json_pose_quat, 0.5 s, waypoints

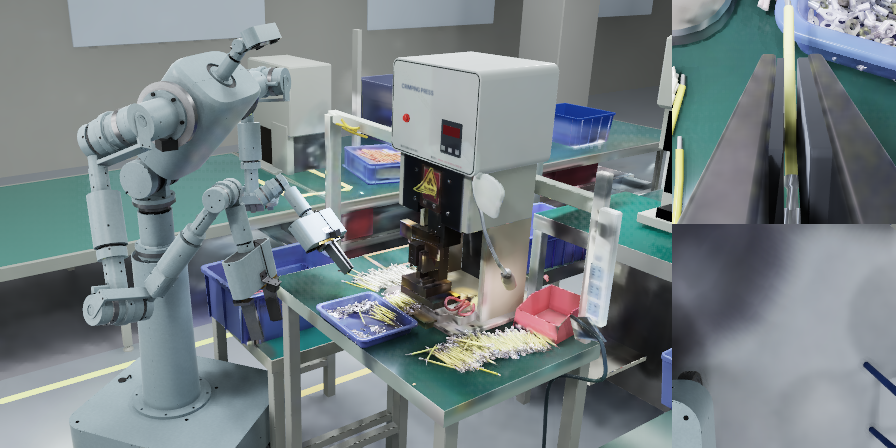R 378 -422 113, 24 -2 -97, 0 -100 2, 88. L 414 7 78, 72 -26 -64, -34 -94 1, 3. Camera 1000 -1674 853, -32 88 -34, 94 34 0
{"right": {"position": [0.378, -0.422, 0.113], "rotation": [0.008, 0.993, 0.003, 0.121], "gripper": 0.088}, "left": {"position": [0.414, 0.007, 0.078], "rotation": [0.075, 0.893, -0.155, 0.415], "gripper": 0.003}}

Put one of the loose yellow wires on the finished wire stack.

{"right": {"position": [0.377, -0.425, 0.113], "gripper": 0.087}, "left": {"position": [0.531, -0.011, 0.068], "rotation": [0.121, 0.868, -0.259, 0.406], "gripper": 0.000}}
